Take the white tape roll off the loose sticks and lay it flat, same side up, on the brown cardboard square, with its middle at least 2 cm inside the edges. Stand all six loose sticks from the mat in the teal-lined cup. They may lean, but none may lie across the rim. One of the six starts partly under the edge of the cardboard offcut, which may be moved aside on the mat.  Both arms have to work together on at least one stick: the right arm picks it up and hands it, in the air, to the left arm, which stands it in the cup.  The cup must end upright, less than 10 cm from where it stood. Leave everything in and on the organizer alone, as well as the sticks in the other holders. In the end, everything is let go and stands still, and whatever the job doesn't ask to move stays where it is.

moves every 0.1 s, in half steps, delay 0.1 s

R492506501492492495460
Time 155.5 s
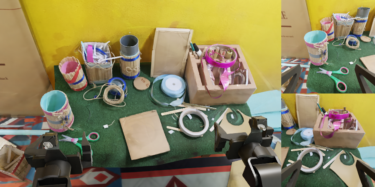C557 R573653326490536593599497512099e598664211 L458652312490536593599501510099e459664195

R488514501487486493460
R485512507483480488460
R481518510477476486475
R481518510476474483491
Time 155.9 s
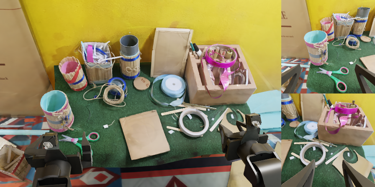C557 R570656326483547587597494522045e601663215 L458652312490536593599501510099e459664195

R481520510476474483500
R481522510477476486500
R481524510475476485500
R479524508475474485500
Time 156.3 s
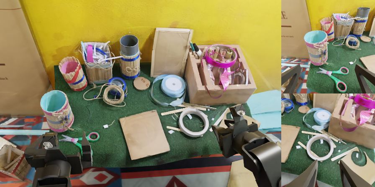C557 R564660327473563573591491541039e607660225 L458652312490536593599501510099e459664195

R483522508476474483500
R485524508476476483500
R483526508476476483500
R483526508476476483500
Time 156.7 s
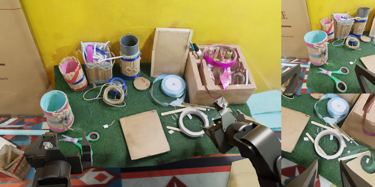C557 R557664327468579553578491561039e610655238 L458652312490536593599501510099e459664195

R485526508475476485500
R495518508483486490500e527466549
R499516508485490490500e531464545
R502518502485486486500
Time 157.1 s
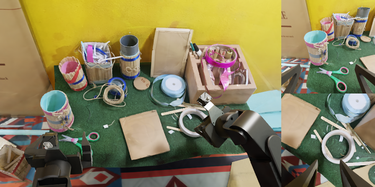C557 R553667328467586539570495571039e611651247 L458652312490536593599501510099e459664195

R497516508485486488500
R496512504488490495500e518470536
R496512504488492495500e524464537
R506516503489490489500
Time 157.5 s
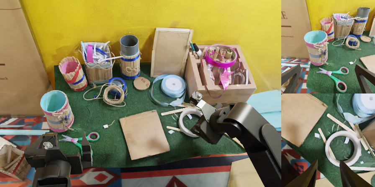C557 R550669328468590528562498579039e614645256 L458652312490536593599501510099e459664195

R505514507489490489500
R498512502489490493500e514466536
R500508502492496495500e517470526
R516504506499500494500
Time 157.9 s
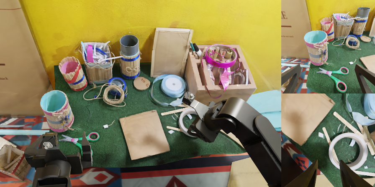C557 R548671328470593520557500582039e615641261 L458652312490536593599501510099e459664195

R516504504
R514504501
R512504501
R512504501
R510504499
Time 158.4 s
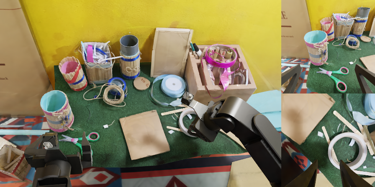C557 R549671328471594520556500583039e617639262 L458652312490536593599501510099e459664195

R506504499
hold
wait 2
R496520504
R491536505
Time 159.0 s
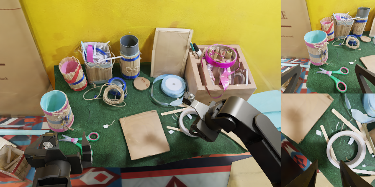C557 R549671329471593521557500582039e617639262 L458652312490536593599501510099e459664195

R490544503
R490530497e505486513
R483526494e504484517
R488520499500494496500
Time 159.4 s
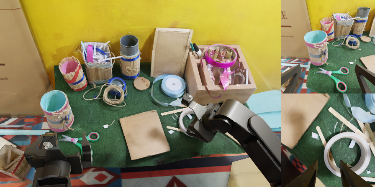C557 R548678329471593520558501581039e617639263 L458652312490536593599501510099e459664195

R501512512
R499510510
R495510508
R491512505e501488514
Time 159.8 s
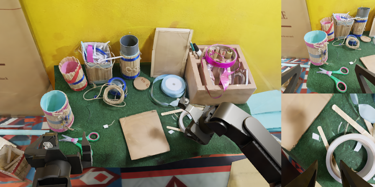C557 R548681330471594520558501581039e617637264 L458652312490536593599501510099e459664195

R491514505e500486516
R496506504
R501500506
R501496506
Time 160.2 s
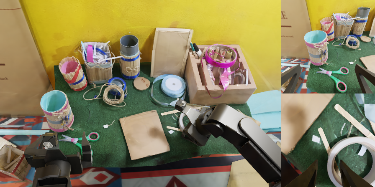C557 R547683330471594519557501582039e617637265 L458652312490536593599501510099e459664195

R499496506
R500496504
hold
hold
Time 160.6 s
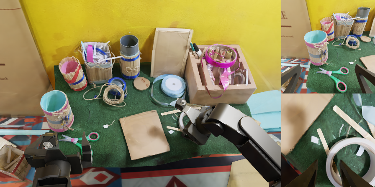C557 R547683331471594520557500582039e617636266 L458652312490536593599501510099e459664195

hold
R500500500500500500461
R500498500500500500461
R500498500500500500475
R500498502500500500490
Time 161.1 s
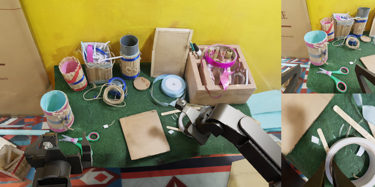C557 R547683331471594520557500582011e617636266 L458652312490536593599501510099e459664195

R500500502500500500490
R500500502500500500490
hold
hold
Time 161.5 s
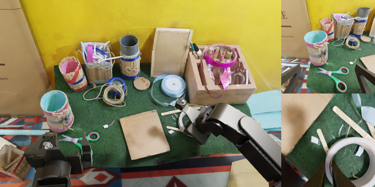C557 R547683331471594520557500582011e617636266 L458652312490536593599501510099e459664195

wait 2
R494472497
R490444497
R461436492
R437440489506496505490
R437458487504496504490e481488524
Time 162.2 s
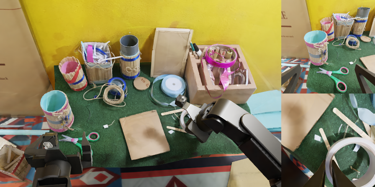C557 R545676330475595519559500581011e616635268 L458652312490536593599501510099e459664195

R419472482503494506490e471490527
R420484478504494502490
R410492473
R426494472500494504490
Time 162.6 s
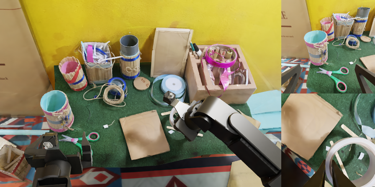C557 R533673328474594520560499580011e611634272 L458652312490536593599501510099e459664195

R432494475500494504490e468494521
R432496479e463490526
R420492478
R436492481
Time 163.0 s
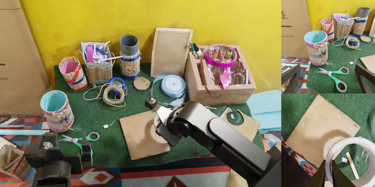C557 R523673325473594520559500581011e604634275 L458652312490536593599501510099e459664195

R436504479
R451514485e468494515
R455520485e470490517
R459510486
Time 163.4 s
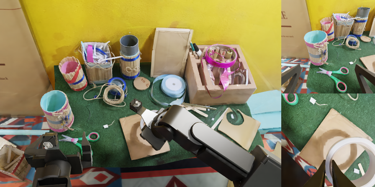C557 R512674322473594520558499582011e597634277 L458652312490536593599501510099e459664195

R469512491
R479520494
R487524493
R487522491e493494507
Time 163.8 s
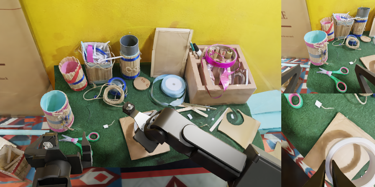C557 R509676322472594521558500581011e594634279 L458652312490536593599501510099e459664195

R485520488e493494507
R491518491
R492512499
R492512499
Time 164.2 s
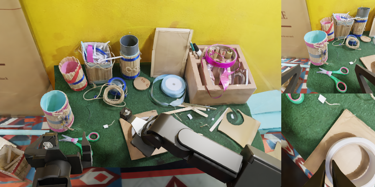C557 R508681320472594520557500582011e594633279 L458652312490536593599501510099e459664195

R492506497
R490502495
R488500495
R489500493
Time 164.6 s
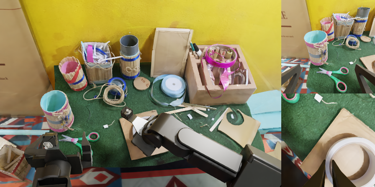C557 R508681321472594520558500582011e593633279 L458652312490536593599501510099e459664195

R489500493
R491500493
R494500495
R498502498
R498502496
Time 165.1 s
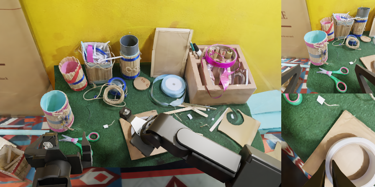C557 R507681321472594520557500582011e593633279 L458652312490536593599501510099e459664195

R498502496
R498502496
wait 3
R500500500502500500518
R500500500502500500518
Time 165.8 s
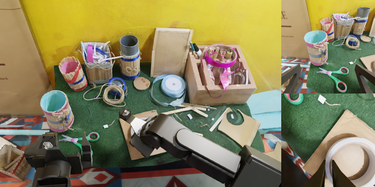C557 R507681320472594520557500582012e593634279 L458652312490536593599501510099e459664195

R500500500500500500516
hold
hold
hold
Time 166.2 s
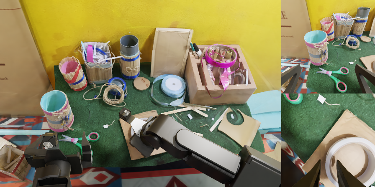C557 R507682320472594520557500582028e593634279 L458652312490536593599501510099e459664195

hold
R500468500
R502438500
R508424515502490498500
R521422534504482496500
R548454557503478490500e535420548
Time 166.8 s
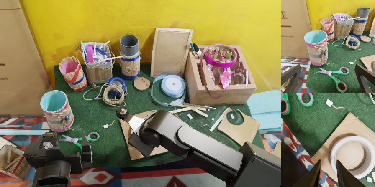C557 R506672319473595516550500586028e594628282 L458652312490536593599501510099e459664195

R570484564501474486500e541414547
R585502575502472476500
R581510569498474478500
R576508566498474480500
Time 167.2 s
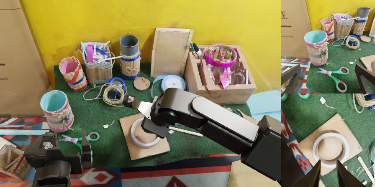C557 R517669328478597510527497596028e598615290 L458652312490536593599501510099e459664195

R575502568498474482500
R579500573498476482500e495426532
R581500573498476480500e485428531
R581500571500474478500
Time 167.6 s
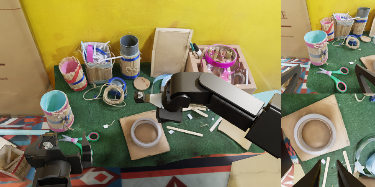C557 R528669338487599503501497600028e596604295 L458652312490536593599501510099e459664195

R572500566500478482500
R540498544501488488500
R530500537501488488500
R533506532499480488500
